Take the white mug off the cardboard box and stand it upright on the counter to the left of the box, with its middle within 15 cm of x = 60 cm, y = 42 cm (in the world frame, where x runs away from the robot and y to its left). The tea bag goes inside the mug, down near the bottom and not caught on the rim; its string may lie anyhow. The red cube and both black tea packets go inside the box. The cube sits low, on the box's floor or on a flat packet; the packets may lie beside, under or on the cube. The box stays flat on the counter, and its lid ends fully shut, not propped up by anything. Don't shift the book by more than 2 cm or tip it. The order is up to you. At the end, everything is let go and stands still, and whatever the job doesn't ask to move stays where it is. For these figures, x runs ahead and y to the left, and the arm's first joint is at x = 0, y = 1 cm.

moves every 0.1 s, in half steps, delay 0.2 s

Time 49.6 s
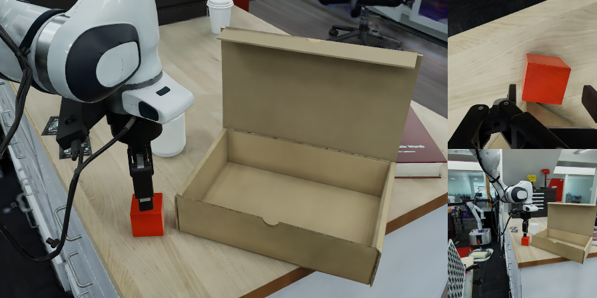C536 R472632399499600499484501599073e423501314

R506558504503518497500
R504540505505512496460
R504520505505510496460
R504504505505508496460
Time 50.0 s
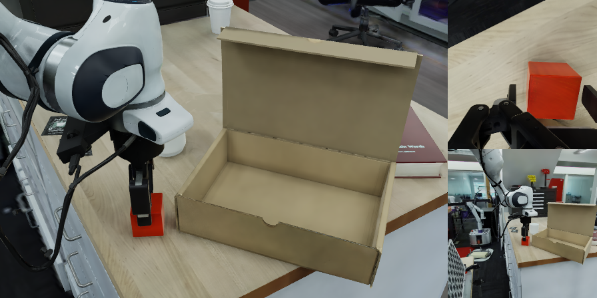C536 R472641398498600497492502600071e425503318

R504498505505506496460
R504498505505506496460
R503498503505504496460
R502500499503504497460
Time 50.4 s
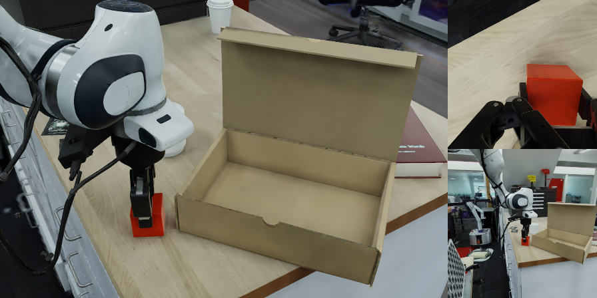C536 R472641399498600499494501600052e426504319

R499500496
R498500494
R496500495
R496500495
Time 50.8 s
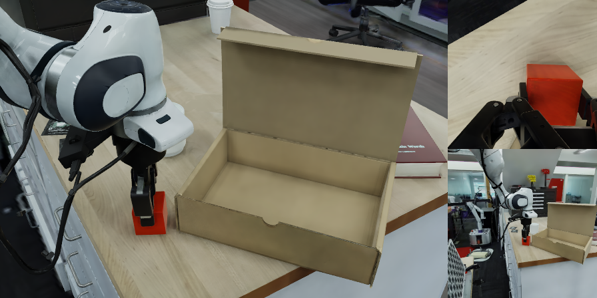C536 R473641400499600500496500600052e426503319

R496460495
R496420495
R496422495
R495434493
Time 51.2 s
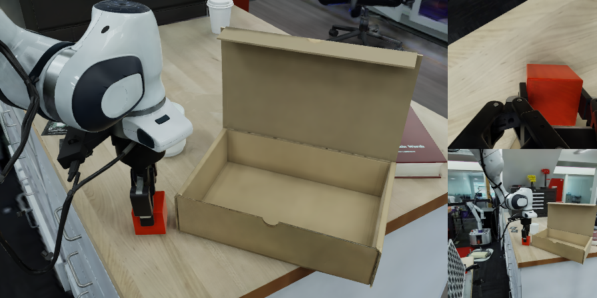C536 R473639400500600501496499600052e425503317

R497460491
R496482489494498502490
R496494489494498502490
R497496491494498502490
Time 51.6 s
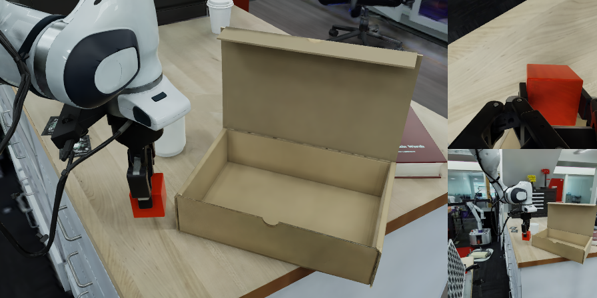C536 R473632400500600503496497600052e422500313

R499494496
R502494499
R503492501
R505494502
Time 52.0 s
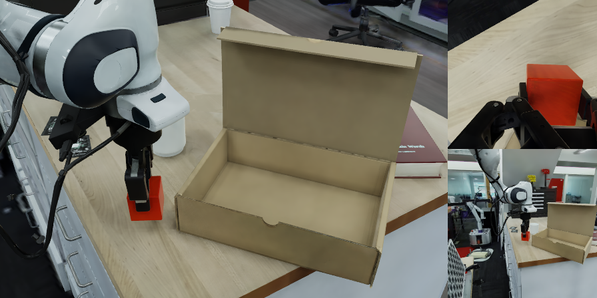C536 R472632398499600501496499600052e422500313

R506494504
R504498505
R503500503
hold
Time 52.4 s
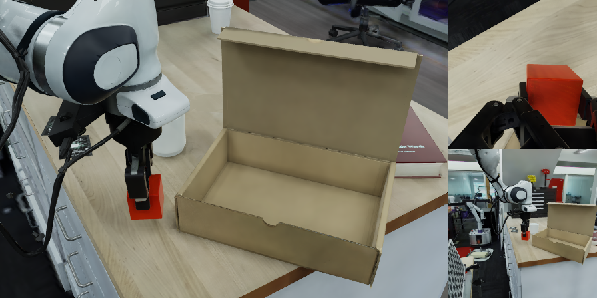C536 R472631399500600500495500600052e422500312

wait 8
R501476497500496500490
R504446492499490498490
R516416490501476497490
R525394487503464497490
R548402485505456496490
